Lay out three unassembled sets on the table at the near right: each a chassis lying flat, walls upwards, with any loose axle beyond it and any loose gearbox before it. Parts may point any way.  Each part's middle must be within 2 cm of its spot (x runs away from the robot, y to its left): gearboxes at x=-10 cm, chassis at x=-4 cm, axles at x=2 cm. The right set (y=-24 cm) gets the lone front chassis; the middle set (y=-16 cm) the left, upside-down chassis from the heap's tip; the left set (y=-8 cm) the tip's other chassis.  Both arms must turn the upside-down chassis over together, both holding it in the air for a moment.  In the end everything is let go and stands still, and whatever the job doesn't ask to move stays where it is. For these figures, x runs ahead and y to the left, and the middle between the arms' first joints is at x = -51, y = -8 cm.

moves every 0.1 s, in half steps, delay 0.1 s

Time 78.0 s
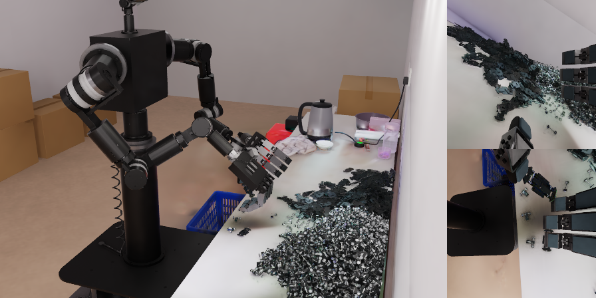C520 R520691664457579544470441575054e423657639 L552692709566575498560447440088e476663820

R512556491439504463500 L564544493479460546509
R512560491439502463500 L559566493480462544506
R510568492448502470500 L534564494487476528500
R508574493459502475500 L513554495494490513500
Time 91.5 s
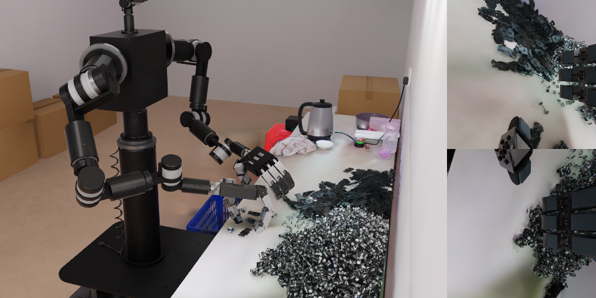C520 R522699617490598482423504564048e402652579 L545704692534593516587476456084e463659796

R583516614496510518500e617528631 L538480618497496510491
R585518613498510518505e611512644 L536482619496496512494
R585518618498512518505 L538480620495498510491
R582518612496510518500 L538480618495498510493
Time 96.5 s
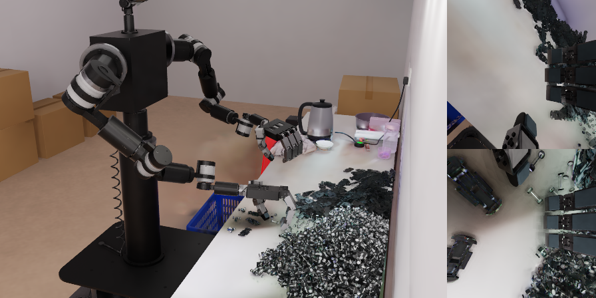C520 R548721664498599489431507572053e433654635 L563693751512599507593491463046e482657854

R500500500500500500500
R500500500
R503498501
hold
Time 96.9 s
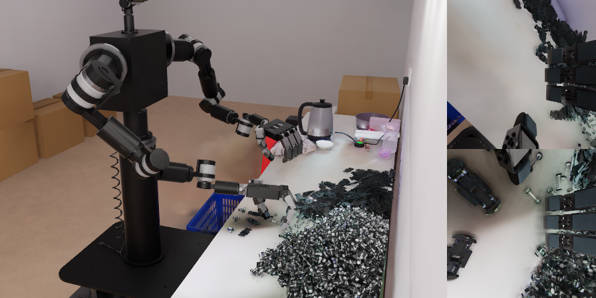C520 R548720663498599489431506572053e432655637 L563693751512599507593491463046e482657854

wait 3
R499502498
R499502496
R499502496498498501500
R500504496
R500506496
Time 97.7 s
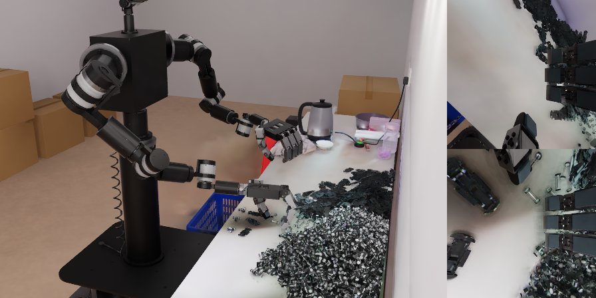C520 R549720663498599489430507571053e432655636 L563693751512599507593491463046e482657854

R499504496498498501500e493502509
R499504498e491502510
R499506498
hold
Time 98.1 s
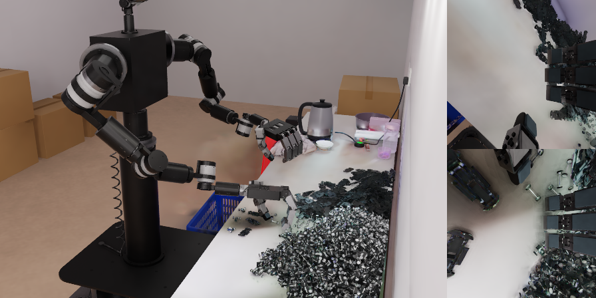C520 R549721662498599488430507571053e431655637 L563693751512599507593491463046e482657854

R499504498
R499506498
R499506498
R500500500
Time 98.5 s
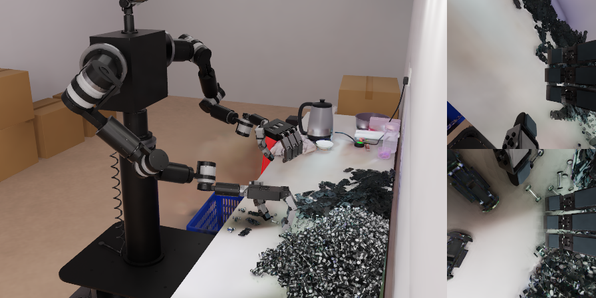C520 R549721663498599489430507571053e431655638 L563693751512599507593491463046e482657854

hold
hold
hold
hold
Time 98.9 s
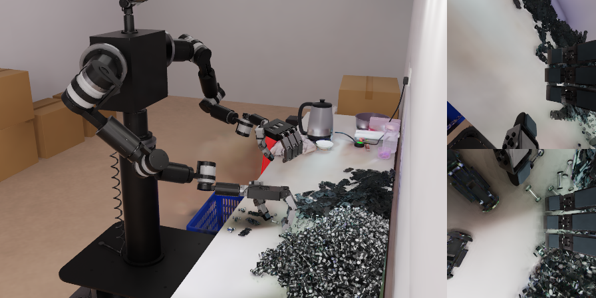C520 R549721663498599488429507570053e431655638 L563693751512599507593491463046e482657854

R497502497
R495502493500504500500
R503506490501504502481
R509510490501500504481
R508508493502500506492
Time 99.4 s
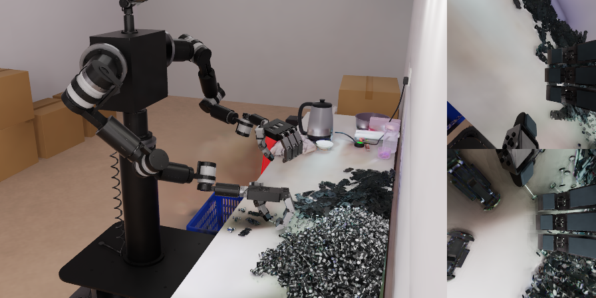C520 R549722662497599490430506572033e431655638 L563693751512599507593491463046e482657854

R502506495502500506488
R499504498
hold
R499478498
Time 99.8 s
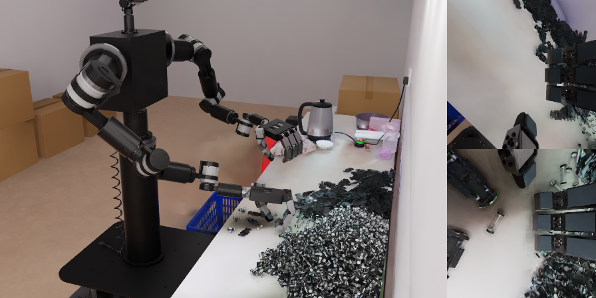C520 R550723661495599491430503571023e432654637 L563693751512599507593491463046e482657854

R499452498
R499468498
R499494498
hold
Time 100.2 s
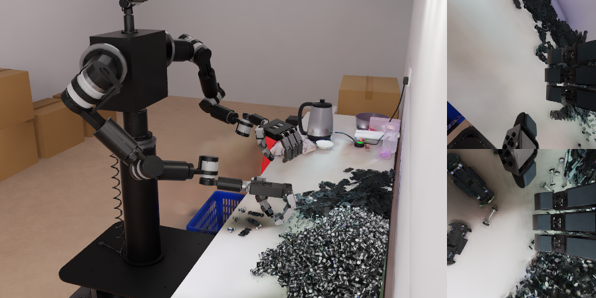C520 R550717661494599490430503572023e429656635 L563693751512599507593491463046e482657854

hold
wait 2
R471492496495504515511
R441484492489506528511
R425482494493508533520
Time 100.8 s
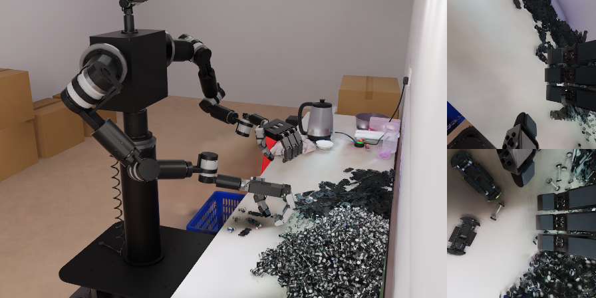C520 R545716659487598485431502572033e426657636 L563693751512599507593491463046e482657854

R439488497497506527516
R425484498496508534505
R431498494492508531504
R455518506499506520505
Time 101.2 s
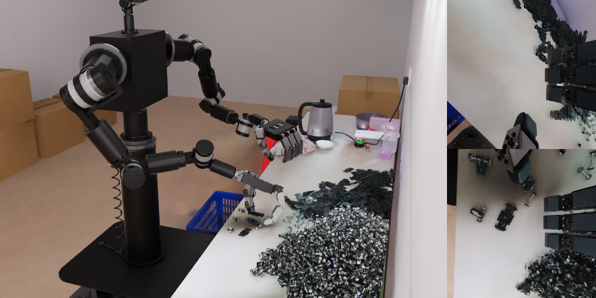C520 R531713657464591479435492576054e418659641 L563693751512599507593491463046e482657854

R480514499497502510500
R496504500
hold
hold
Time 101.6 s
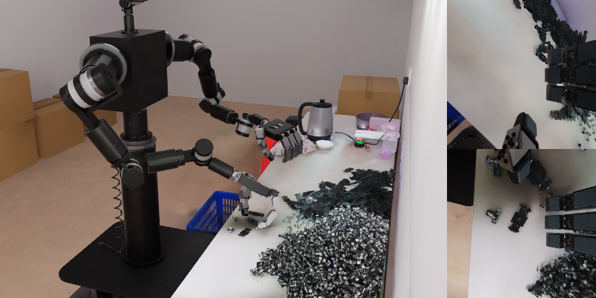C520 R526715657458588479437489577056e418658643 L563693751512599507593491463046e482657854

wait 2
R498506501
R496510501
R498510501
R500510500
R500510500
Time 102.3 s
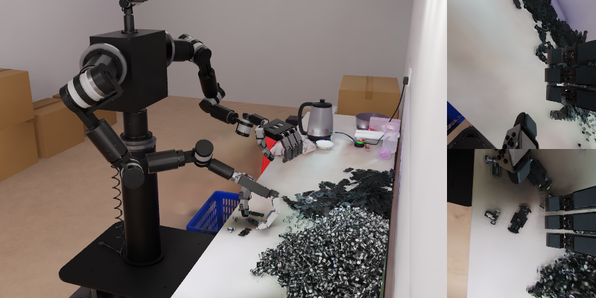C520 R527717657458588479437489577056e418658643 L563693751512599507593491463046e482657854

R500510500
R508506504
R516502509
R519500512
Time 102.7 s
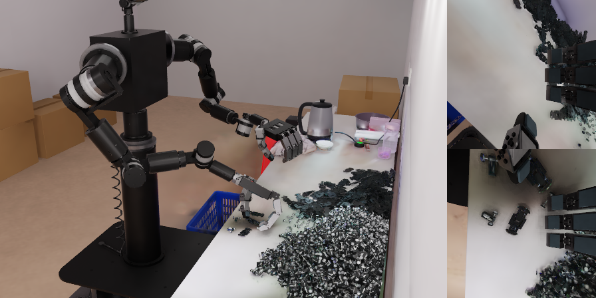C520 R528718657458588478437489577056e419658643 L563693751512599507593491463046e482657854

R519500512
R519500512
R519500512
R519498512
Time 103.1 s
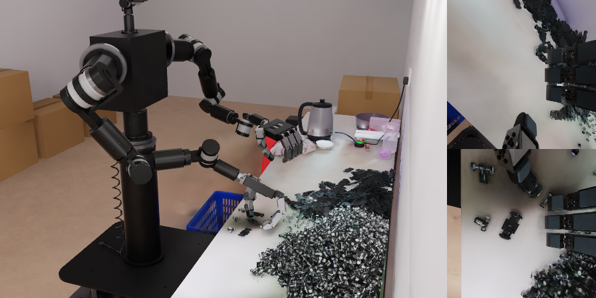C520 R532718659458588479438489577056e424656645 L563693751512599507593491463046e482657854

R519498510
R511500507
R505500502
R500500500
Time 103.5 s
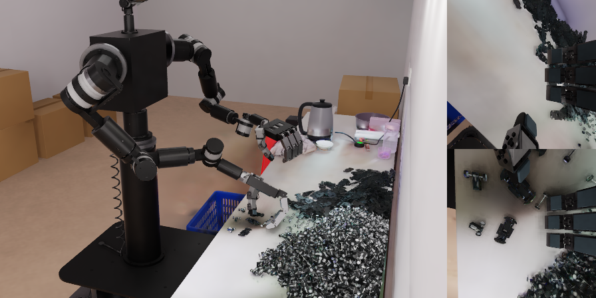C520 R534719661458588479438488577056e427654646 L563693751512599507593491463046e482657854

hold
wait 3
R503492497
R506484493
R520472501499498498500
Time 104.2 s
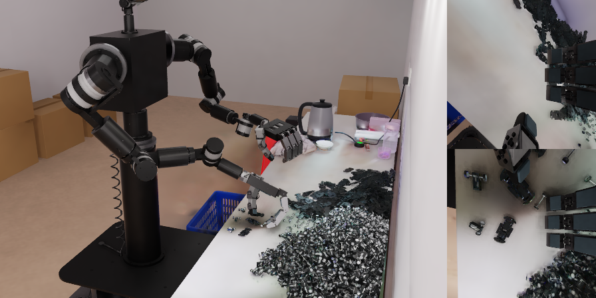C520 R535717661458588478437489577056e428653646 L563693751512599507593491463046e482657854

R531464510499494496500
R558472523500488494512
R579484539500482489512
R562502530499486492505
